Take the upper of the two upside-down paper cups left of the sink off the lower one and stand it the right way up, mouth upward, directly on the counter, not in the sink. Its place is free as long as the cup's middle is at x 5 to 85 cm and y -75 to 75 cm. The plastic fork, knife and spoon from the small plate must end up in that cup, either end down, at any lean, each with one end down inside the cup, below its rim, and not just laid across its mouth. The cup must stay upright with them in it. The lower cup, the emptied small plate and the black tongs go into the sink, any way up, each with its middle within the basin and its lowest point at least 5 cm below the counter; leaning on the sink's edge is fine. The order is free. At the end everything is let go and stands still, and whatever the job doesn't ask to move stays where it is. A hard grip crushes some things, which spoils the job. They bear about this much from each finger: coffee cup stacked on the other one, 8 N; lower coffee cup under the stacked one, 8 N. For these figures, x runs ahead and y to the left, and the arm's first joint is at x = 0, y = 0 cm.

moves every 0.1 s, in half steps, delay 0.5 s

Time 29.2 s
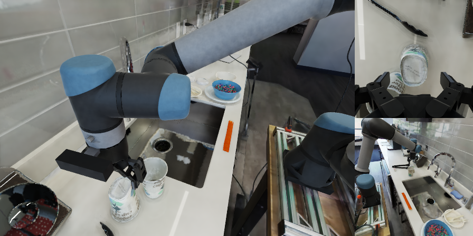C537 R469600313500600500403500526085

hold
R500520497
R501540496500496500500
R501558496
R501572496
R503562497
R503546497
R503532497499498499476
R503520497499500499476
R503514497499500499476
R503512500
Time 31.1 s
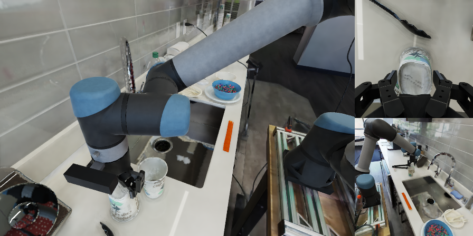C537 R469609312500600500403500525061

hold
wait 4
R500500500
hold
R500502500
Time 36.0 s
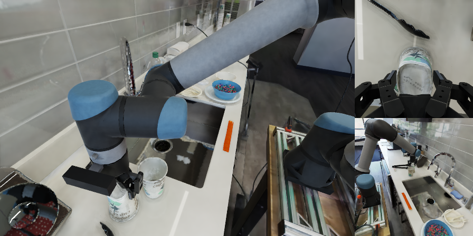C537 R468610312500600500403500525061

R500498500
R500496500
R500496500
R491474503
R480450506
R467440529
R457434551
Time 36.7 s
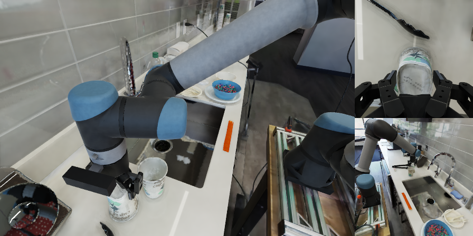C537 R468611312500600500403500525061

R453446589
R451458621
R474472655
R497484680
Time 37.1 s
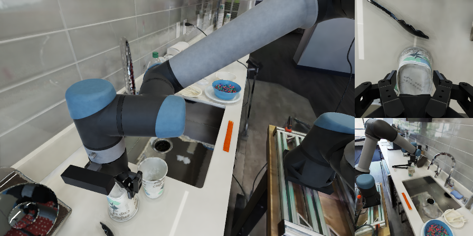C537 R468609312501600500403501525061

R551492677
R597496666
R643498637
R675498611
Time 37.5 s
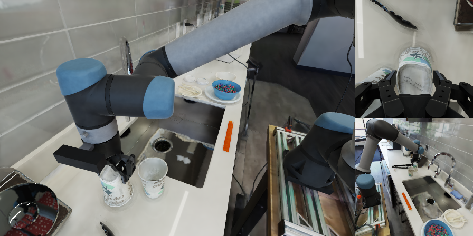C537 R462603321501600500403501525061

R693500590
R705500576
R709502569
R709504564
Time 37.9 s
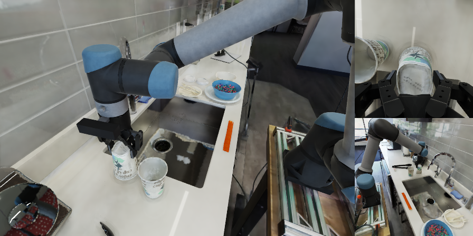C537 R466603342501600500403501525061

R682504553
R657502545
R606500530
R568498520
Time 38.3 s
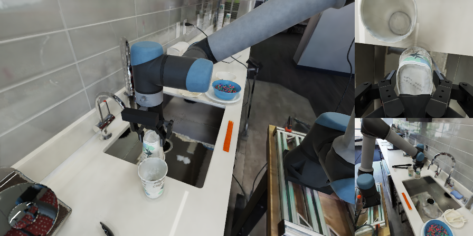C537 R491603355501600500403501525061

R537498512
R517496506
R508496503
R504496501
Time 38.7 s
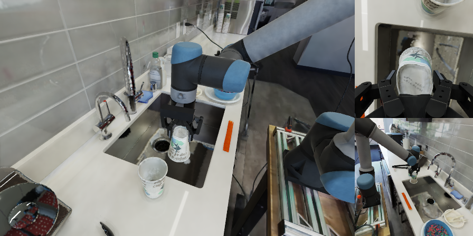C537 R511604361501600500403501525061

R501496501
hold
hold
hold
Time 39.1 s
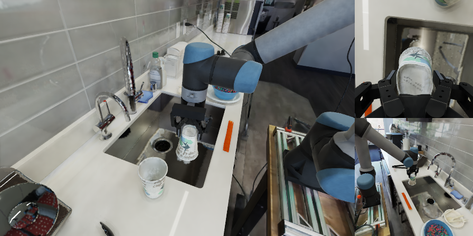C537 R517604363501600500403501525061

hold
R500526500
R500552500
R500596500
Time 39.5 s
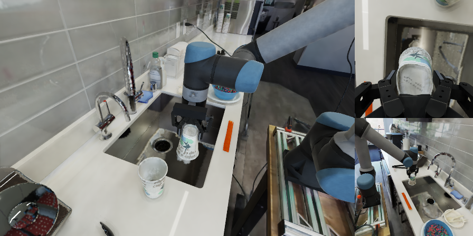C537 R517604363501600500403500525061

R500636500
R500666500
R501686499
R503690497
R503690497
R503664497
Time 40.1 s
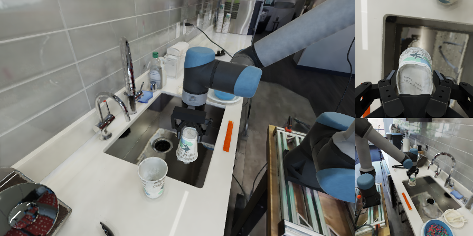C537 R517609363500600500403500525061

R504638496
R504608496
R504588496
R504560496
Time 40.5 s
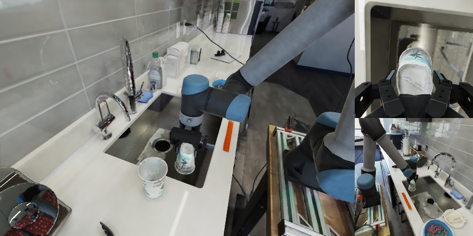C537 R516632363500600500403500525061

R503540497
R503524497499500501524
R503514497499500501524
R503510497499500501524
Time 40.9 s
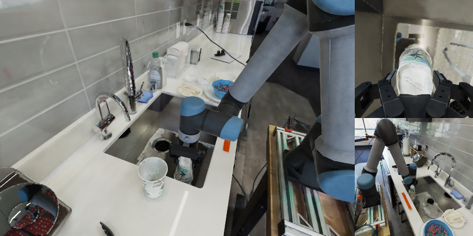C537 R516647363500600500403500525061

R503508497500500500524
R503506497499500499510
R501504499
hold
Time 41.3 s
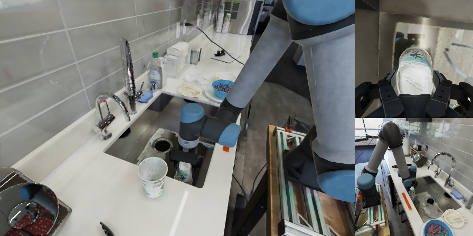C537 R517652363500600500403500525061

hold
hold
hold
hold
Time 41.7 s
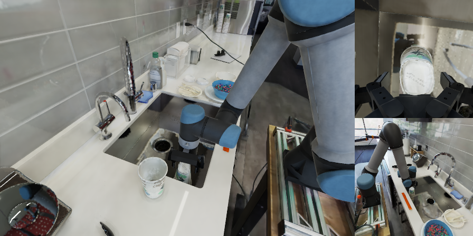C537 R517653363499600500403499525085

hold
hold
hold
hold
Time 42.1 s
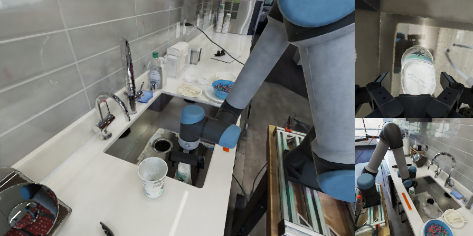C537 R517653363500600499403500525085

hold
R500470500
R500440500
R500392500
R501352499
R499324487500496500500
R496304476500494500500
R488302453501486501500
R482304431501478501500
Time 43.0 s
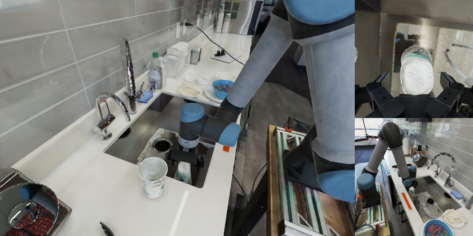C537 R517650363500600500403500525085

R471322402501468501500
R464340381500462500500
R461370372500460500500
R460396371500460500500
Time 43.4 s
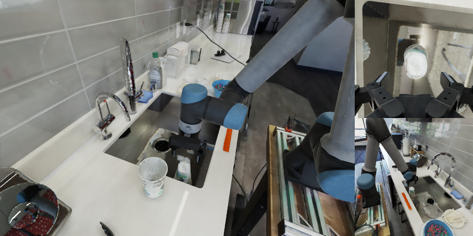C537 R516631362500600500403500523085

R453418355500456500500
R447432341500452500500
R439448324500448500460
R435462311500444500460
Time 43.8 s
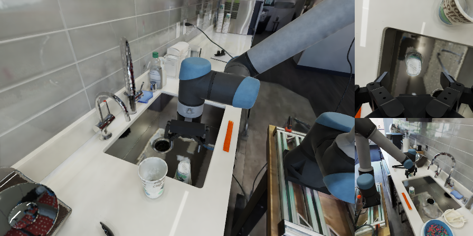C537 R513609352500600500401500512085

R432482303500444500460
R431498299501444499490
R431516296501446499467
R429530297501448499482
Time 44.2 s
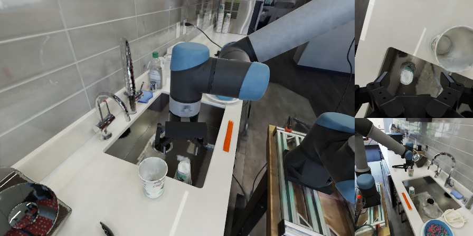C537 R507598336499600500400499494085

R429542297501450499493
R429550297500452500493
R437576317500454500500
R444600336500454500500
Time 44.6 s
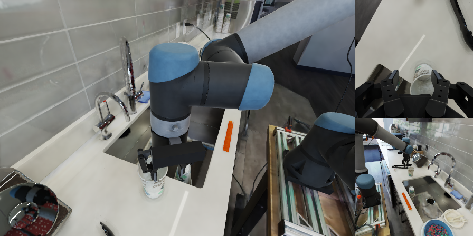C537 R498594310499600500405499469045

R460610382500464500500
R474614422501472499500
R486588455501482499500
R494562477501488499500
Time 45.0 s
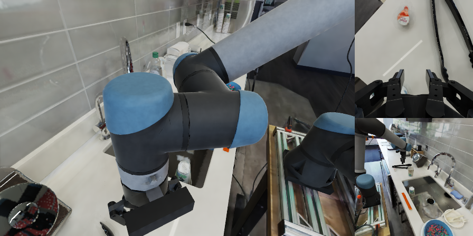C537 R490598289499600500412499452038

R499536487500494500500
R500520494
R501512496
R503510497
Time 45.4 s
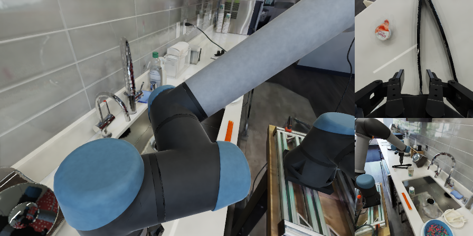C537 R484610274499600500421499439038

R504510499
R504508499
R503504500
hold
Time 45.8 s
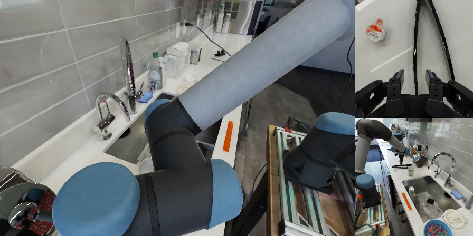C537 R483615272499600500423499437038

hold
hold
hold
R497522503501498499500
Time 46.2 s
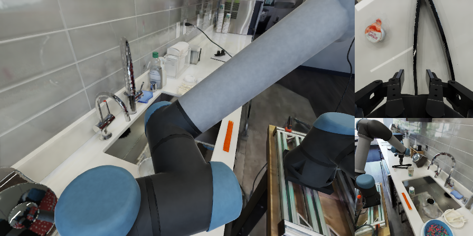C537 R483616271499600500423499436038

R494544506
R494562506500496500500
R494574506
R494558506
R496542504
R497524503500500500462
R497512503500500500462
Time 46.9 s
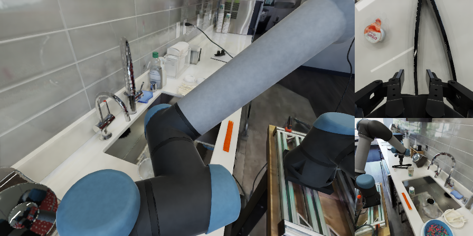C537 R483619271500600500423500436038

R497506503500500500462
R497502503
R497502503500500500476
R499500501500500500491
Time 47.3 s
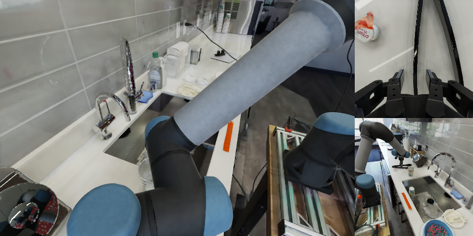C537 R483626272500600500424500435038

R499500501500500500494
R499500501500500500494
R499500501500500500494
hold
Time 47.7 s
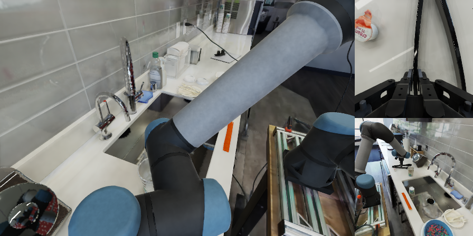C537 R483626272500600500424500435007

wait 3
R500480500
R500462500
R500446500
R500432500
R497442500
R496454499
R496468499
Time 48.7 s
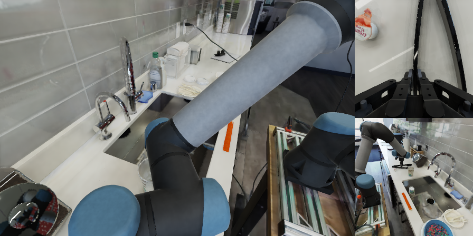C537 R483626272500600500424500435007

R496478499
R496482499
R496484499
R496486499
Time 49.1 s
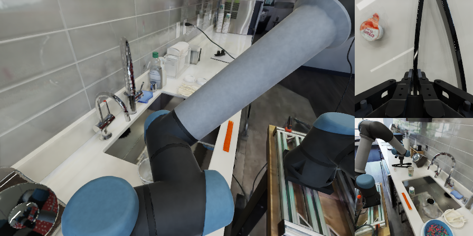C537 R483621272501600500424501435007

R496490499
R497494500
hold
hold
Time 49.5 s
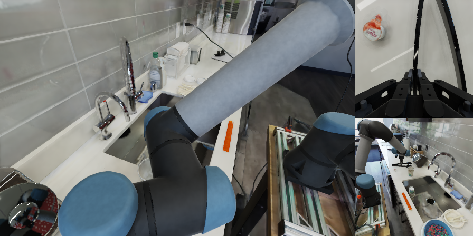C537 R483619272500600500424500435007

hold
hold
hold
hold
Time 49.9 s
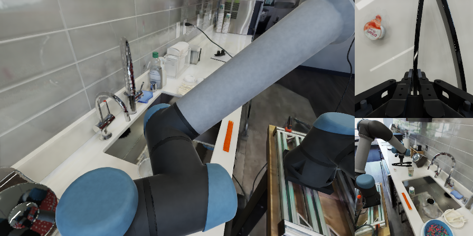C537 R483617272500600500424500435007

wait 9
R501472499
R501442499
R504392504
R503346509
R518332544500490500494
R533332579499482501494
R552372623499472501494
R567410656500466503494
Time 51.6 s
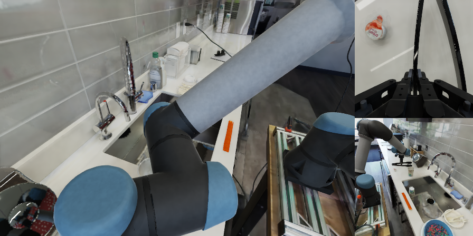C537 R483616272500600500424500435007

R577448677500462503494
R585474689500458500494
R588488694500456500494
R588496697500456500494
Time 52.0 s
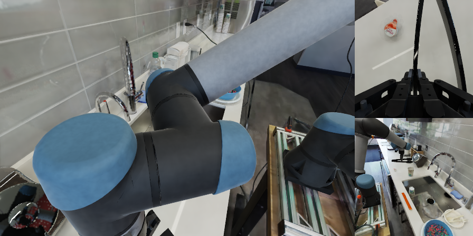C537 R485598277501600500426501432007

R585502700500458500494
R581506701500460503494
R568510705500464503494
R557514708500468503494
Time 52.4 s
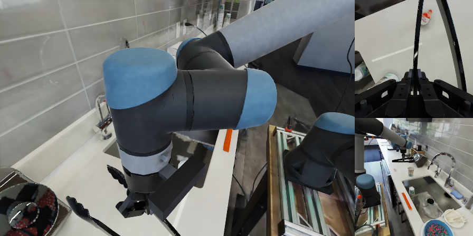C537 R493591297500600500438500422007

R540520711500476503494
R527524712500482500494
R510528712500488500494
R497532714500492500494
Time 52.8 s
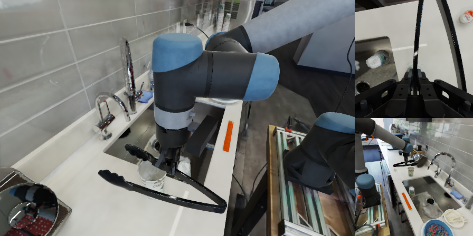C537 R503591321501600500452501412007

R489538713
R485546712
R482566704
R480584696
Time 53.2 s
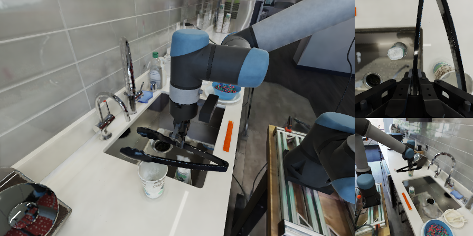C537 R508594347500600500462500407007

R482618670
R485644647
R488672607
R491690576
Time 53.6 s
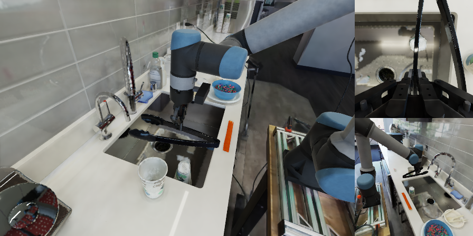C537 R508599372501600500465500406007

R494704545
R498712524
R500710511
R501708504
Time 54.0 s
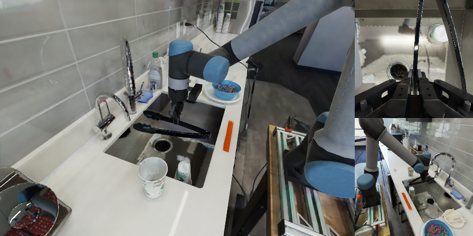C537 R505615395501600500465500406007

R501678501
R503650500
R501618499
R500594500
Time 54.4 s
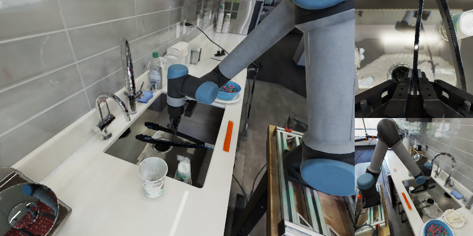C537 R504636400500600500465500406007

R499564501
R497540503
R497522503501500501528
R497510503501500501528
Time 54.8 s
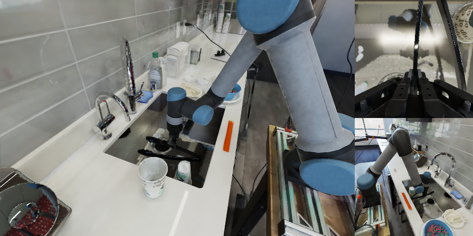C537 R505659400500600500465500406007

R497502503501500501528
R497498503500500500528
R499496501500500500517
R500494500
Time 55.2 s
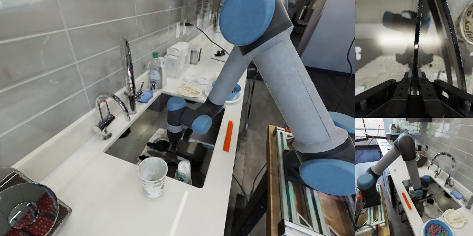C537 R505668400501600500465500406007

R500496500
R500496500
R500496500
R500496500
